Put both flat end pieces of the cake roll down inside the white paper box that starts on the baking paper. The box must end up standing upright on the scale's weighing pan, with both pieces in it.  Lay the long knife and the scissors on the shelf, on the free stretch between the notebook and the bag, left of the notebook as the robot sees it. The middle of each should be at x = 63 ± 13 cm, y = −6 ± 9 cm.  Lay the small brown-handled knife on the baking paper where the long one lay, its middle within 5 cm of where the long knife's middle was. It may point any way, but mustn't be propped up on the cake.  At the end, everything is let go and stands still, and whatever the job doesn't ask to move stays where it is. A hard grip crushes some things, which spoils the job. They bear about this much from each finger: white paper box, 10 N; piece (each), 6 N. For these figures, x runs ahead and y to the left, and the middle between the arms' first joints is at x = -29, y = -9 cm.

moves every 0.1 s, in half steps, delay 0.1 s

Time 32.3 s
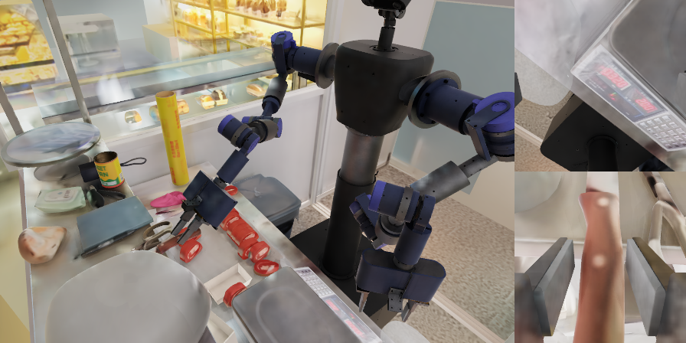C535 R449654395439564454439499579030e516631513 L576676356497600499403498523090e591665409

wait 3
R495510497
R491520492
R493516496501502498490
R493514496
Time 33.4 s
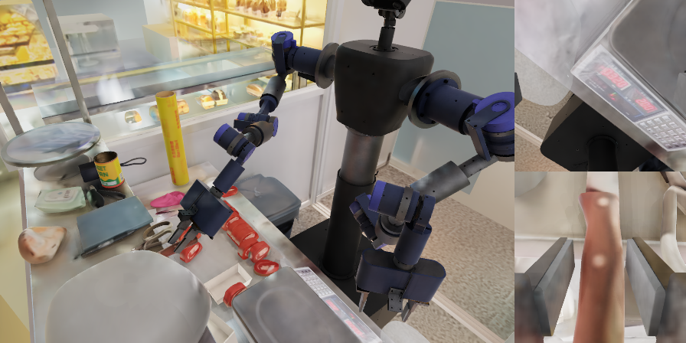C535 R446660393439565455440500580030e512629512 L576676356497600499403498523090e591665409

R498500499500500500515
R500500500500500500508
hold
hold
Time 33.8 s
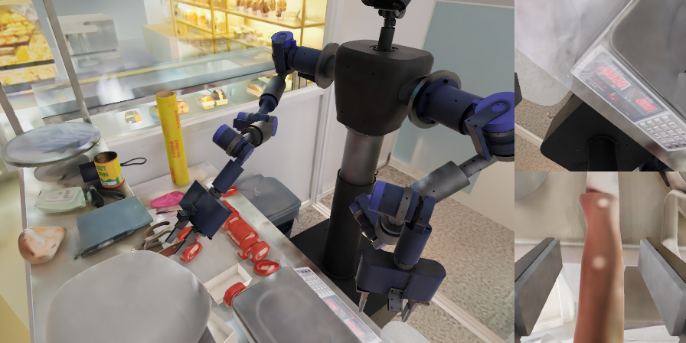C535 R446661393439565455440500580044e512630513 L576676356497600499403498523090e591665409

hold
R502480504
R506458509
R519450532505486503492
R532450553510474507492
R538456565511474505500e487562537
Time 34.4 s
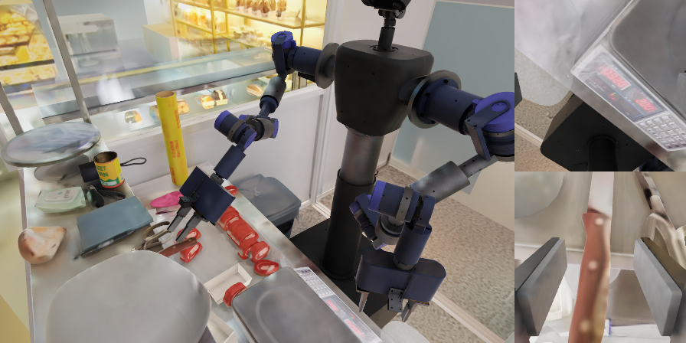C535 R450650399442565451432495573037e512634515 L576676356497600499403498523090e591665409

R539452567511474505500e474548535
R536448568510474507500
R536448568510474507500
R532454560508476506500
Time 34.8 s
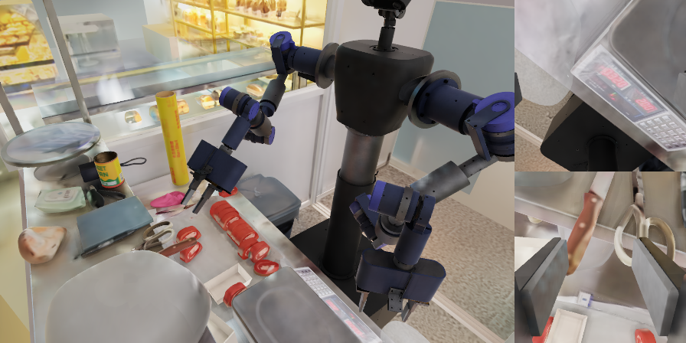C535 R457639412448566446421487559037e509642521 L576676356497600499403498523090e591665409

R528460551507480504500e463508516
R515480527503490502500e469502510
R500496507
hold
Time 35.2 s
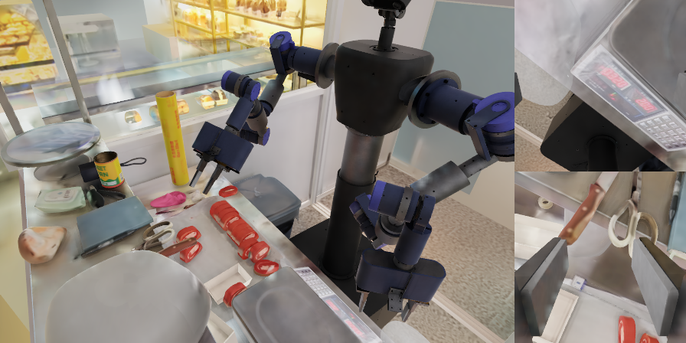C535 R461633421453567443415482550037e504645524 L576676356497600499403498523090e591665409

hold
R499502502e498498499
R496506502503496502500e494500501
R492514504508492506500e489502505
R488522507510490507500e483506510
R484530509513486509500e478510514
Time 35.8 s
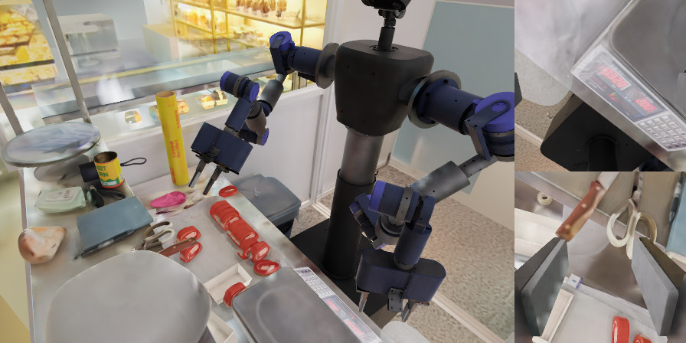C535 R460635421453568443413477544037e502646525 L576676356497600499403498523090e591665409

R479538513517482511500e475512519
R476544518518480512500e470514523
R474550521521478512500e466514528
R470554526523474513500e464516531
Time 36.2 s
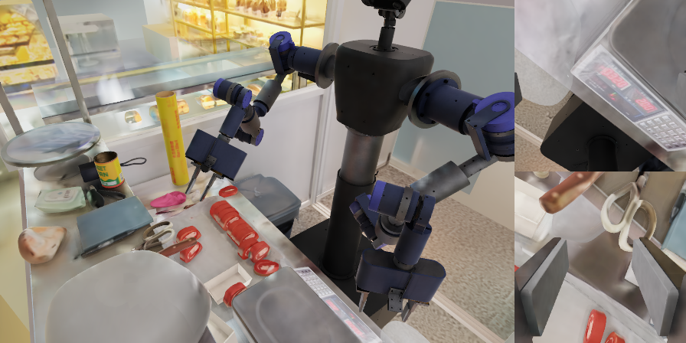C535 R456645424456572446410463525037e496648530 L576676356497600499403498523090e591665409

R468560529524470514500e461518536
R466566532524470514500e458518541
R464570539527468514500e457518546
R464574546530464513500e456516547
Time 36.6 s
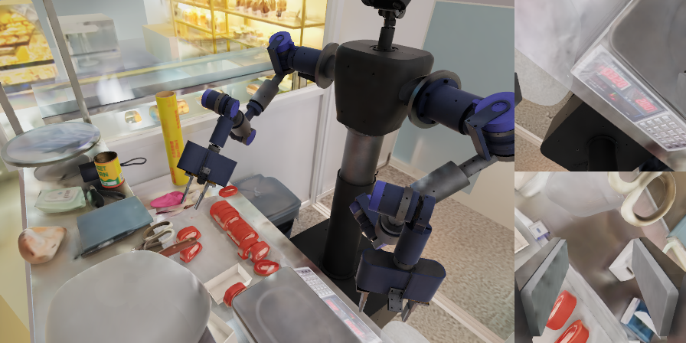C535 R449658431460577451413451494037e488652538 L576676356497600499403498523090e591665409

R462576552530464513500e457518553
R462580559528462512500e456518557
R465580563528460512500e456516562
R463582569529460510500e457512563
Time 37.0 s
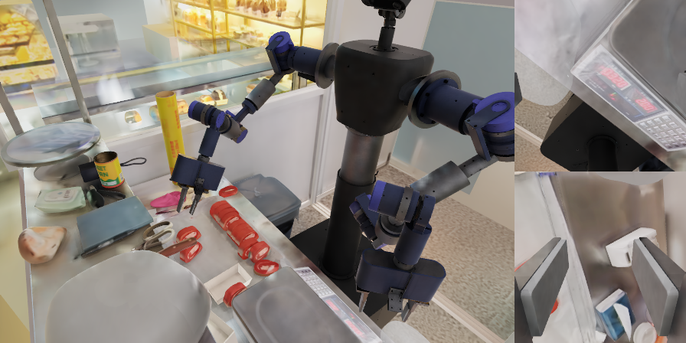C535 R442673442465583457424448461037e479654548 L576676356497600499403498523090e591665409

R464580575529460507500e459510564
R465580580527458506500e460510567
R467578584527458506500e463508569
R469574588527460504500e464504567
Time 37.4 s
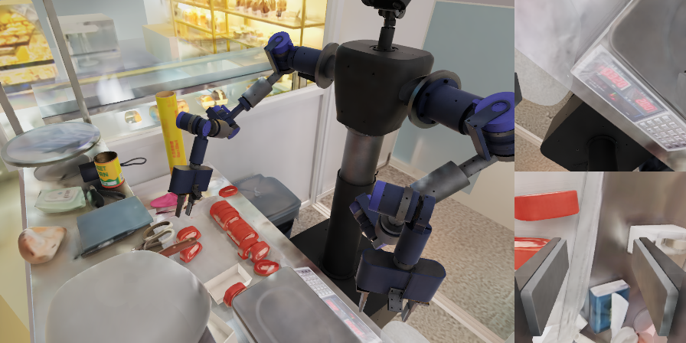C535 R434693460474591467449458425037e470657564 L576676356497600499403498523090e591665409

R470570591524460500500e466502569
R470566594522460500500e469500571
R475562594520460499500e472498570
R479558595519462496500e475496565
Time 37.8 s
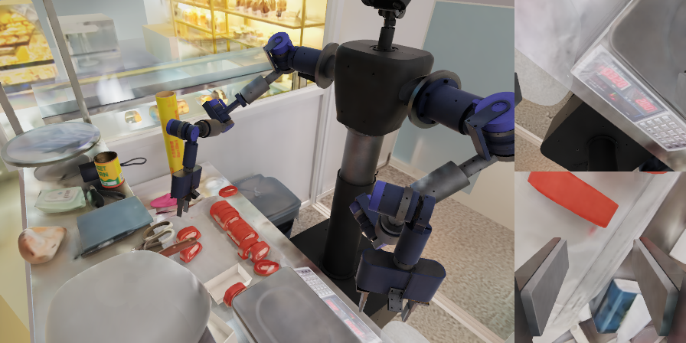C535 R429705477482595475474471408037e464657576 L576676356497600499403498523090e591665409

R480552593518466495500e478494565
R482548591517468497500e480492561
R484542588515468496500e483492561
R487536583512470493500e485490558
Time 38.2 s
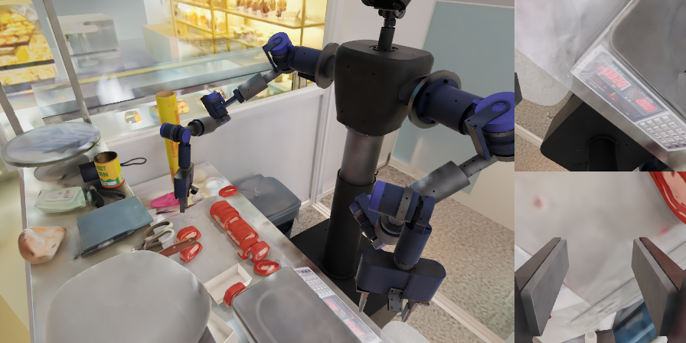C535 R425716496490598484500484401037e459656590 L576676356497600499403498523090e591665409

R489532577509474494500e487490554
R492526572509476494500e491490549
R492522565506480495500e492490543
R492518558505482496500e493492539
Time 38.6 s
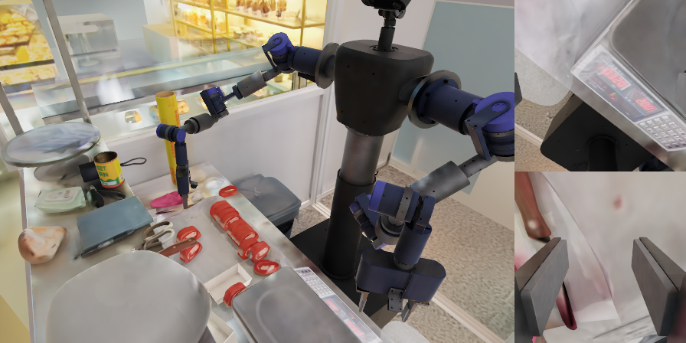C535 R423723512497599489520490403037e456654600 L576676356497600499403498523090e591665409

R496516548505484496500e494492530
R497512537503490495500e494492523
R496506527502494497500e496494517
R499504516e499498509
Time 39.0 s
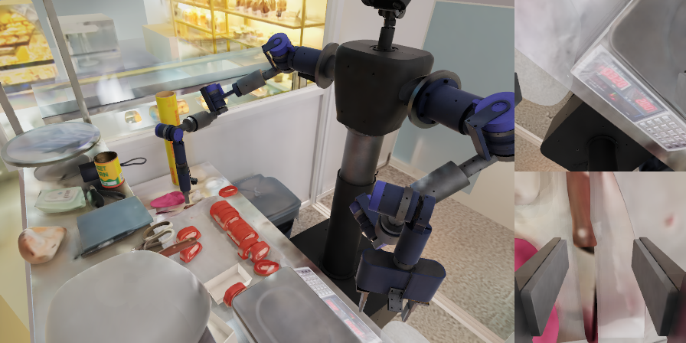C535 R422726522502600492530492405037e455652607 L576676356497600499403498523090e591665409

R501502506e501500503
hold
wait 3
R501512503500496500500
R501524503
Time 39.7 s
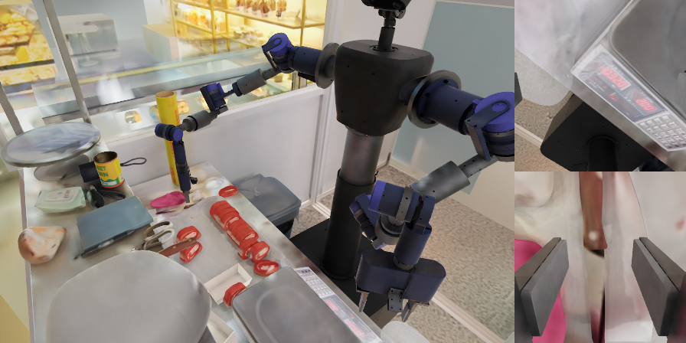C535 R422727522502600492532492406037e455652608 L576676356497600499403498523090e591665409

R501518503
R499518502501498498500
R499526502
R502520501
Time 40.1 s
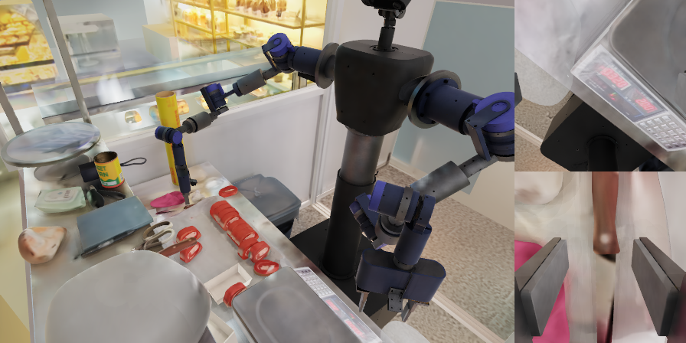C535 R421731524502600493532493406037e456653608 L576676356497600499403498523090e591665409

R503518499
R500524500
R500522500
R502518501
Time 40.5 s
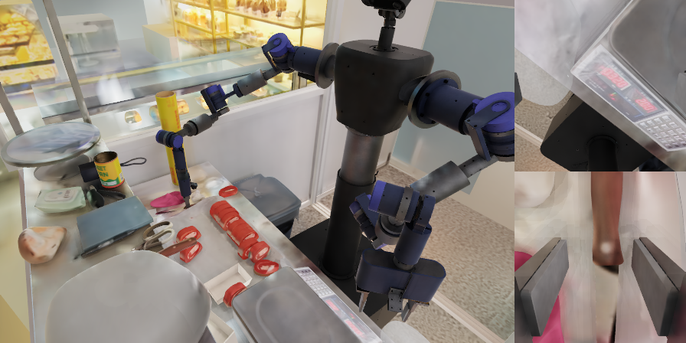C535 R421735524502600493532493406037e457654608 L576676356497600499403498523090e591665409

R502510501502500501463
R500502500502500501463
R501500498500500500479
R500500500500500500479
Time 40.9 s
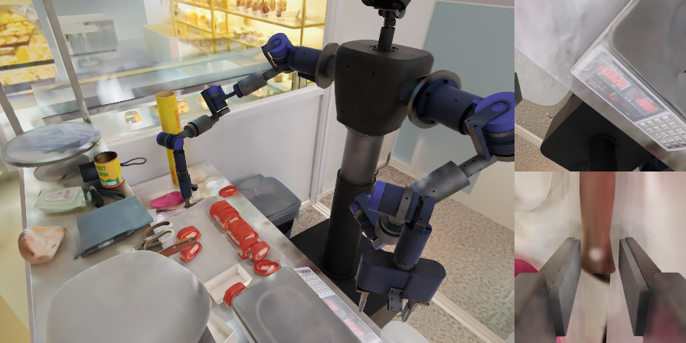C535 R421737524502600494533494406021e457654608 L576676356497600499403498523090e591665409

R500500500500500500479
R498490511
R491480523
R498458511
R501438503
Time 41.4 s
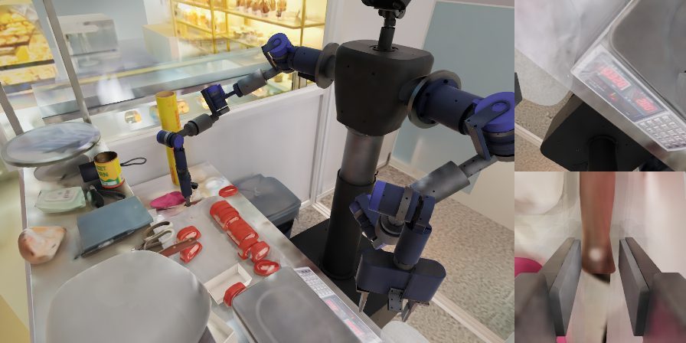C535 R422734526502600494533494406021e457654609 L576676356497600499403498523090e591665409

R524430482499510502490
R543428469499522502490
R560432458500528500490
R570436451500532500490
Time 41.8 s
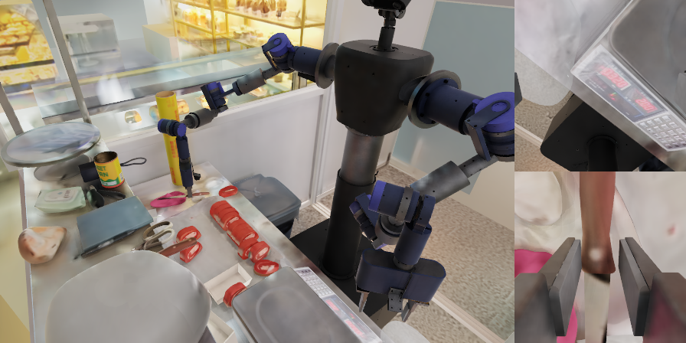C535 R428720523501600494521494402021e455652608 L576676356497600499403498523090e591665409

R566444453500528500490
R558448457500524500490
R531472475500512500490
R507494493
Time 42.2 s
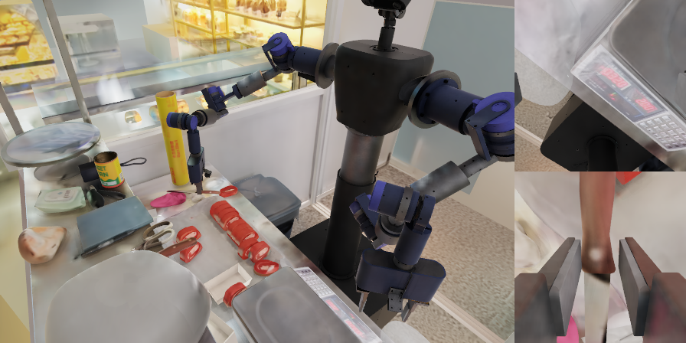C535 R441708513500600494501494400021e456653600 L576676356497600499403498523090e591665409

hold
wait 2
R500502493497504501490e504504498
R497506472496516502490e515514478
R497512447496530502490e529526450
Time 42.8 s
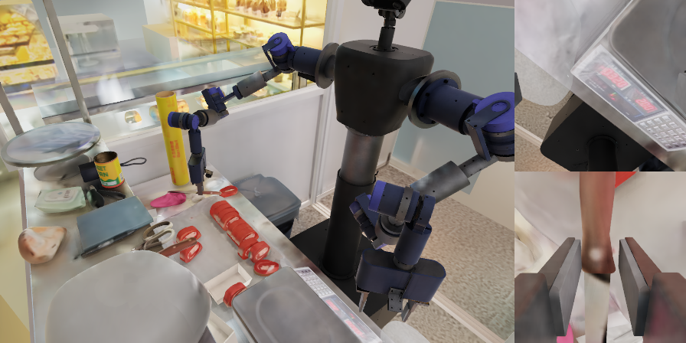C535 R441708511499600493497493400021e458655597 L576676356497600499403498523090e591665409

R506520427493542503490e543536430
R513528417494550501490e558540418
R523534416496554499490e569540409
R536536423497558498490e578536410
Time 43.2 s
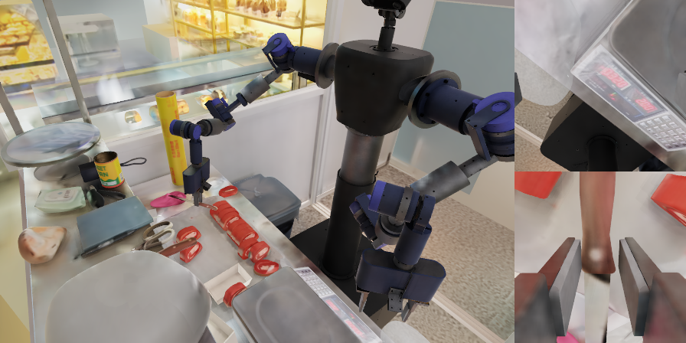C535 R441714494493599490458488410021e469662581 L576676356497600499403498523090e591665409

R546540432501556496490e584532415
R553542444503550495490e582524422
R554538457503542495490e573518438
R546530471503530495490e559512456
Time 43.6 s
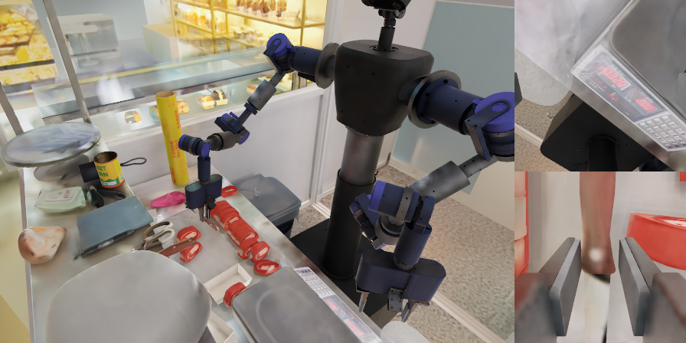C535 R450721483492600494429490430021e483668567 L576676356497600499403498523090e591665409

R530518484502516497490e537506474
R513506492e513502492
hold
hold
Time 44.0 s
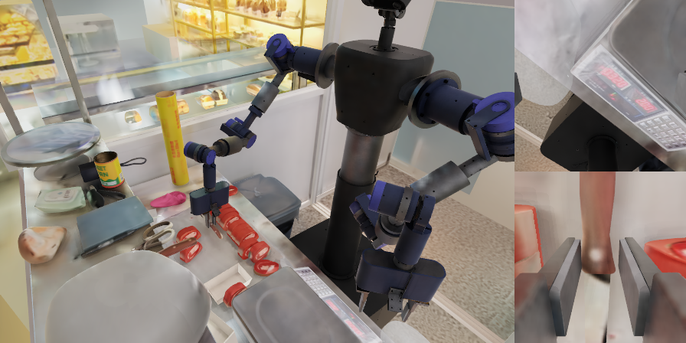C535 R455725481494600496422493438021e490669561 L576676356497600499403498523090e591665409

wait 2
R500512500
R500524500
R500518500
R502518501
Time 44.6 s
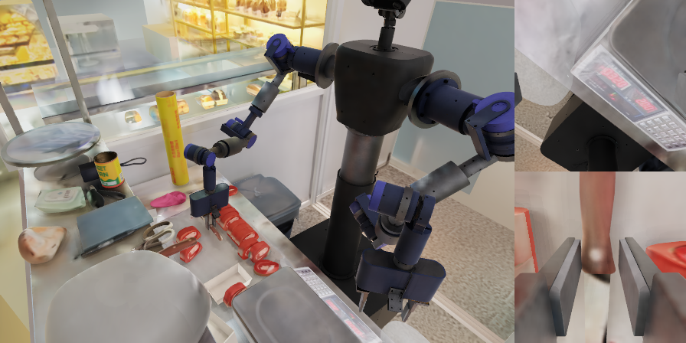C535 R454728480494600496421492439021e491669562 L576676356497600499403498523090e591665409

R500526500
R500524500
R502522501
R502526501
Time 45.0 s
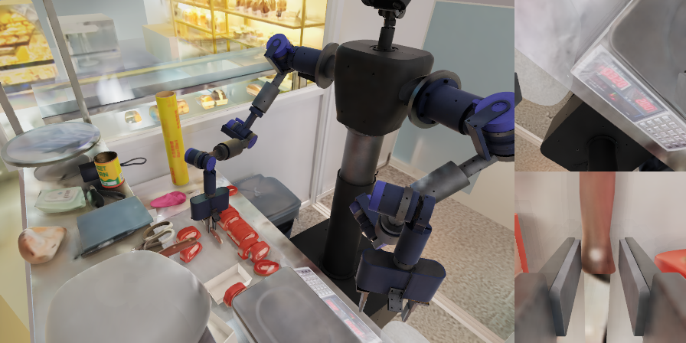C535 R454733480493600496421492439021e491670562 L576676356497600499403498523090e591665409

R500522500
R500516500
R500510500500502500514
R500504500500500500513
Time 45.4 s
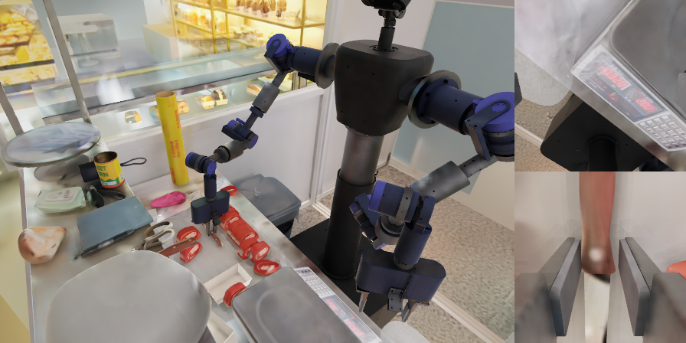C535 R454736480493600496421492439024e492671563 L576676356497600499403498523090e591665409

R500500500500500500506
hold
hold
hold
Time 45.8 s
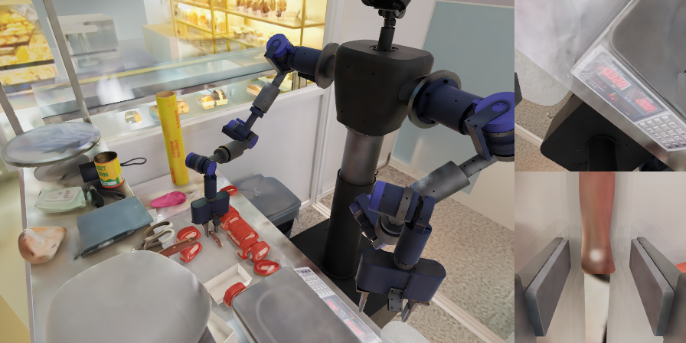C535 R454736480493600496421492439035e492671563 L576676356497600499403498523090e591665409

R500476500
R500452500
R512432486497506501500
R522418471496512499500
R529432461495516497500
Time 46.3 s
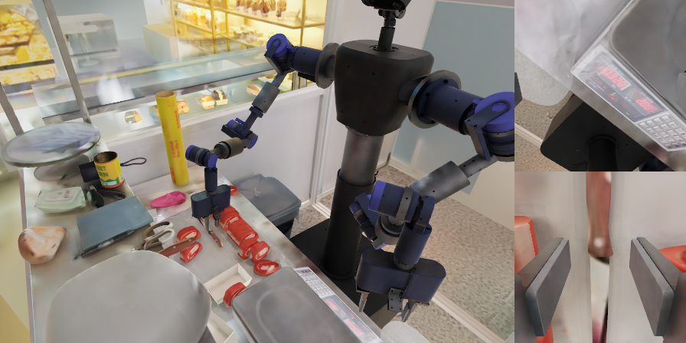C535 R456726479494600496419492442034e492669560 L576676356497600499403498523090e591665409

R533450455495520497500
R521476473496512499500
R507494493
hold
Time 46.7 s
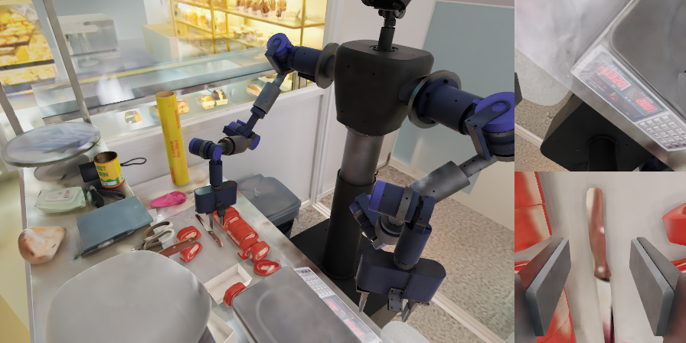C535 R463717471495600492414491450034e494667554 L576676356497600499403498523090e591665409

hold
R498500499e498498496
R498500492500506500500e500496493
R501502481498514499500e503494488
R500502471496520499500e506494485
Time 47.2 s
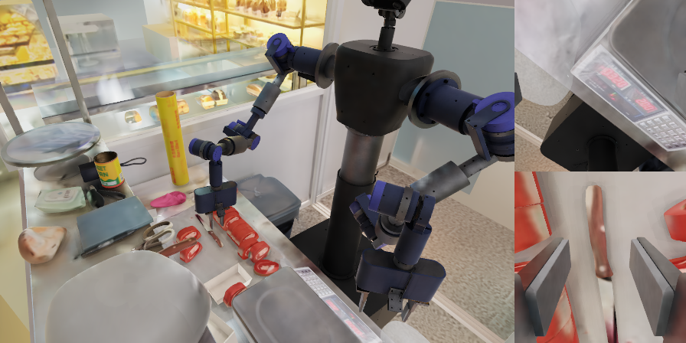C535 R461717471494600493411491456034e495667553 L576676356497600499403498523090e591665409

R500502464493526500500e508492481
R502504458493532500500e510490478
R505506453494534498500e512488472
R506504448491536499500e515486471
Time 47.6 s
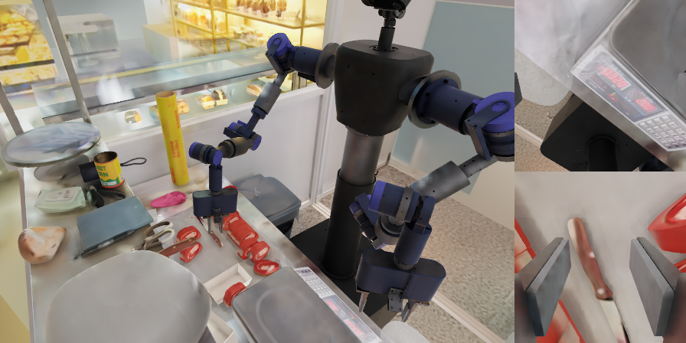C535 R462718463492599490403490476034e496665549 L576676356497600499403498523090e591665409

R507502444489540498500e515486471
R509504441489542498500e515484467
R510504439488544497500e517482468
R514502440489544495500e517482468
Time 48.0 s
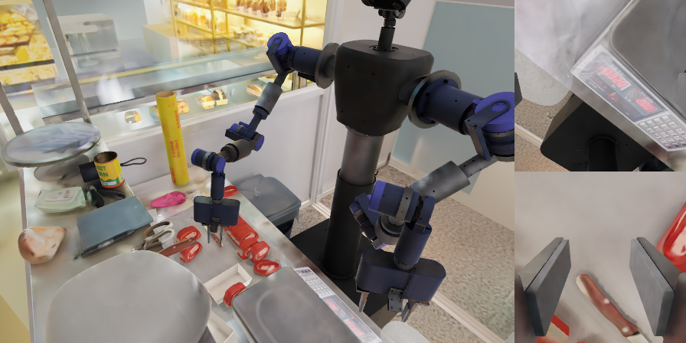C535 R463719449489598484401491514034e500661542 L576676356497600499403498523090e591665409

R516502441489544495500e518480466
R517502439488542497500e520482470
R520502441489540495500e520480470
R521500444487538494500e519480472
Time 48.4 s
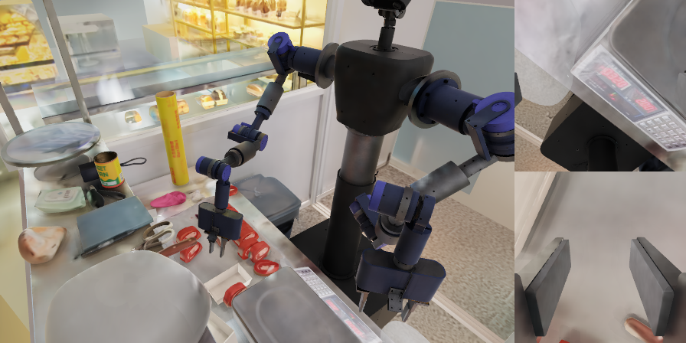C535 R467720436486597479412498547034e504657535 L576676356497600499403498523090e591665409

R520500449487536494500e518484476
R521500454489534495500e517484478
R522500457491530496500e516484480
R520500463492526494500e515484481
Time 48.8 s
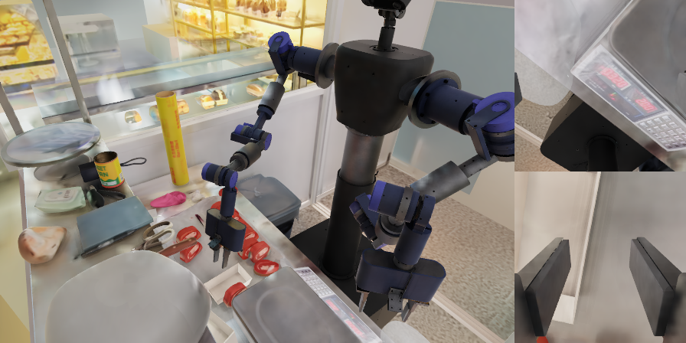C535 R470720427484595475426506567034e507654531 L576676356497600499403498523090e591665409

R519498469492522494500e513488485
R515498474492516497500e510492490
R510500482497512498500e507492493
R505500489498508499500e504494493
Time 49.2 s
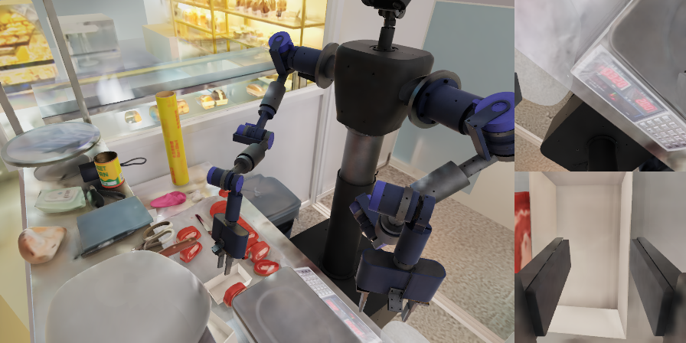C535 R474720421483594472438512577034e509652528 L576676356497600499403498523090e591665409

R503498495e503500499
hold
hold
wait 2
R503512499500498500481
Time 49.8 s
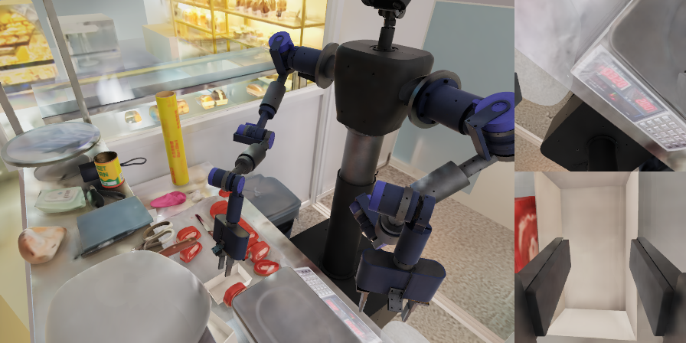C535 R474720420483594471440513579034e510651527 L576676356497600499403498523090e591665409

R504524498500498500481
R503520499500498500495
R503520499
R503526499
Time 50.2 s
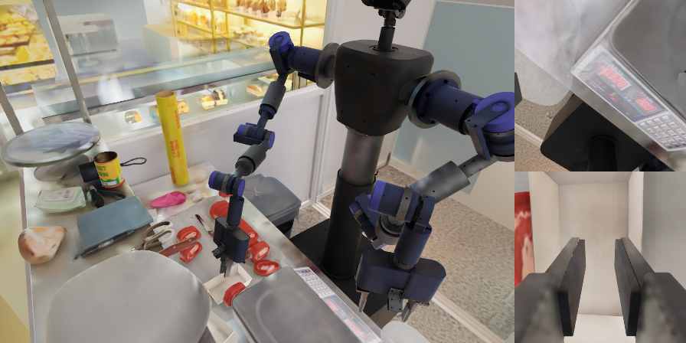C535 R474724419483594471439513578017e510651527 L576676356497600499403498523090e591665409

R503526499
R502526501
R501528503e487504505
R498526503e487504505
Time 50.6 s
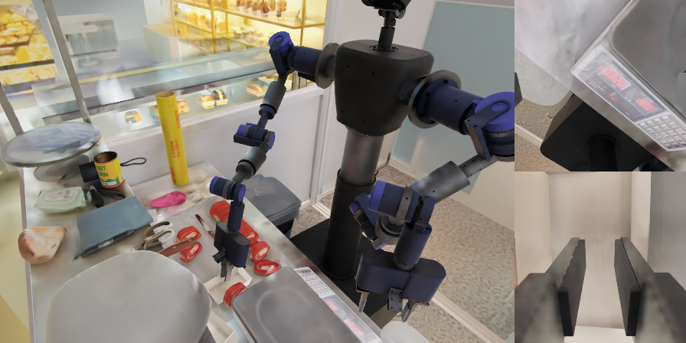C535 R477731419484594471438513577017e510652528 L576676356497600499403498523090e591665409

R489514512
R484504520
R483504522
R484504520
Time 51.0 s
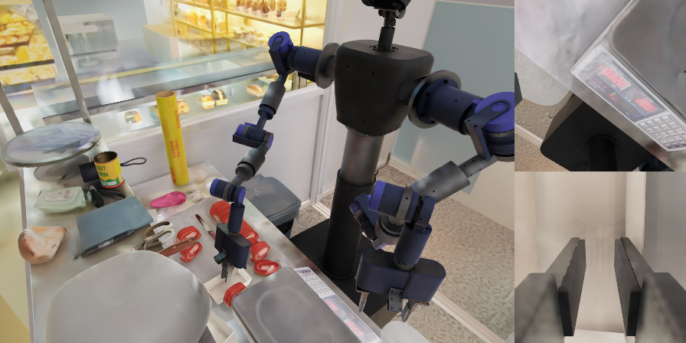C535 R474732422483594471438513578017e509654530 L576676356497600499403498523090e591665409

R484500520
R490500515
R491502513
R488502514e483510515
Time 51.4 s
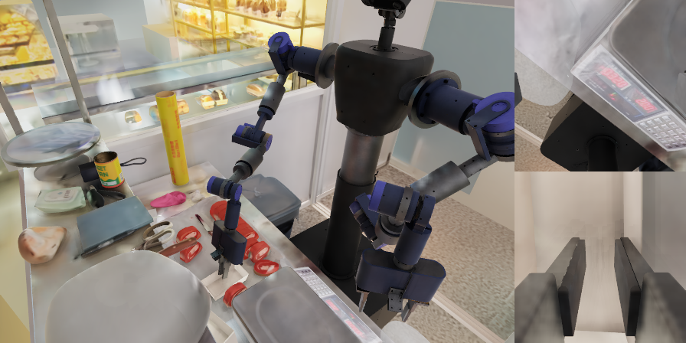C535 R471732426483594471438513578017e507657533 L576676356497600499403498523090e591665409

R493476510e482506512
R497452505
R504438529503502499540
R512430557506504499540
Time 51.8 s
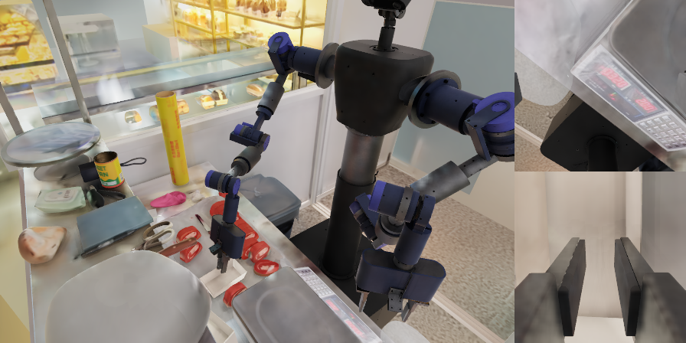C535 R471725428484594471438513578026e505658536 L576676356497600499403498523090e591665409

R515438571507506500540
R518444577507506500530
R518446580508506498514
R515446581508506498500e487518530
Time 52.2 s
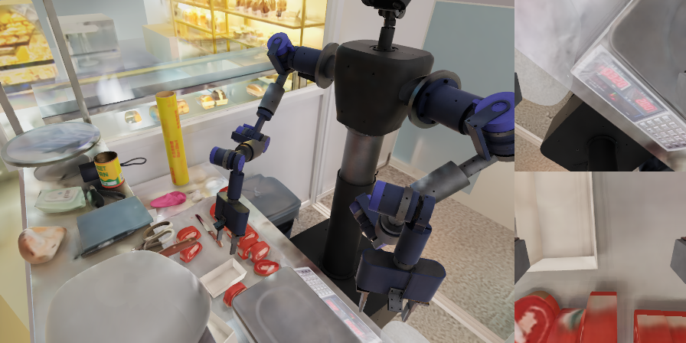C535 R474711443483596477441509581085e505664542 L576676356497600499403498523090e591665409

R515444581507506500500e484516528
R515444581509506501500
R515452571507504500494
R513458559506504499494
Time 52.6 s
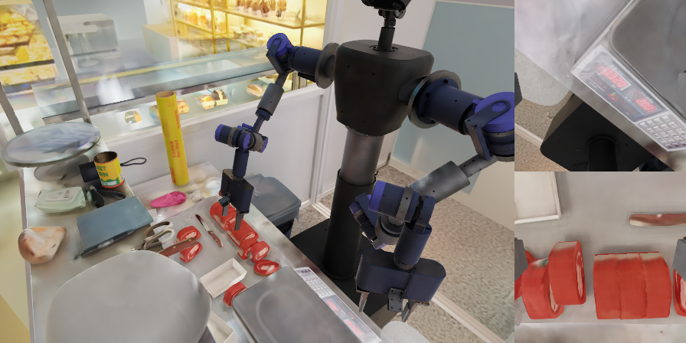C535 R478699461482597484445504584084e503667547 L576676356497600499403498523090e591665409

R505478532
R500496507
hold
hold
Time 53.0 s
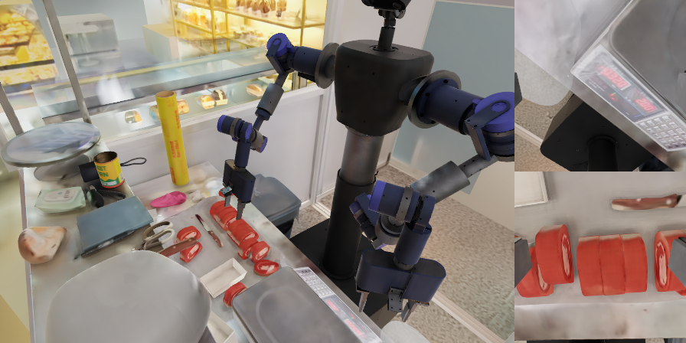C535 R479695466482597486447503584081e502669553 L576676356497600499403498523090e591665409

hold
R494512523499502497500e497512522
R474542584498506492500e494542580
R456570661498510489500e492566651
R451576718498512492500e496568702
R460558734501508498500e503548717
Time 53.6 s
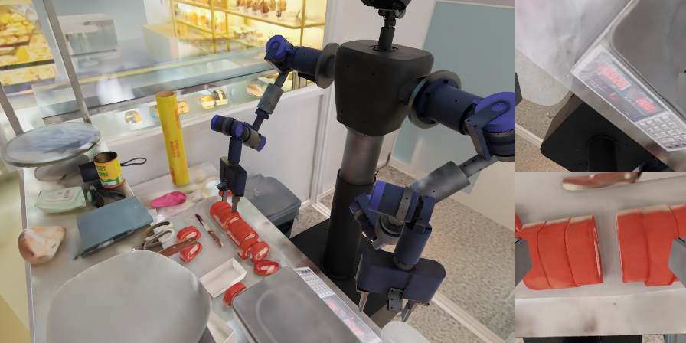C535 R472707497488598484453508588081e502677575 L576676356497600499403498523090e591665409

R475532705505502503500e505522689
R488514632507500504500e503504620
R496504553e501500544
R499500509
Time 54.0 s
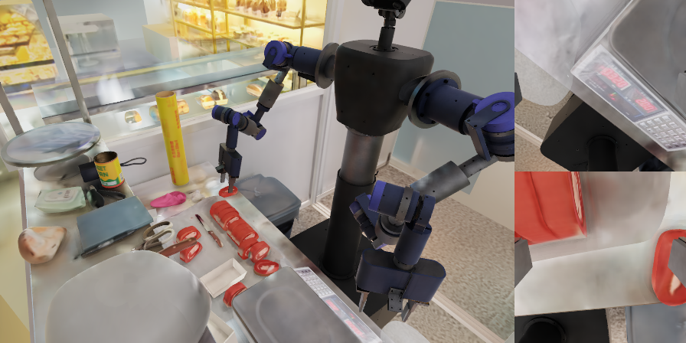C535 R467711527485598488454504589081e502682604 L576676356497600499403498523090e591665409

hold
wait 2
R500514514e507500522
R498542552502498501500e519498571
R499566594504496505500e533490622
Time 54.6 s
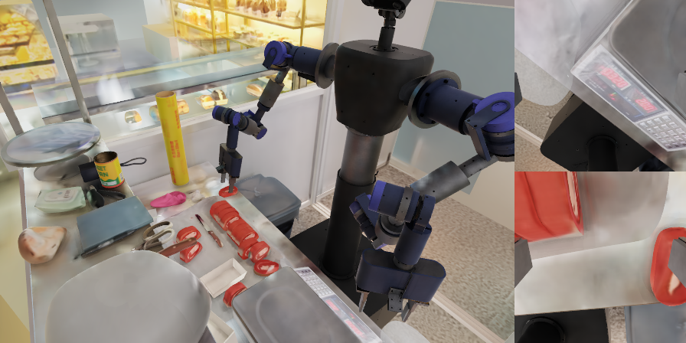C535 R468715530485598487453504588081e505681612 L576676356497600499403498523090e591665409

R499572615505496506500e539478645
R505560610507496504500e535468630
R507536575503496502500e523474588
R504514529e510488536
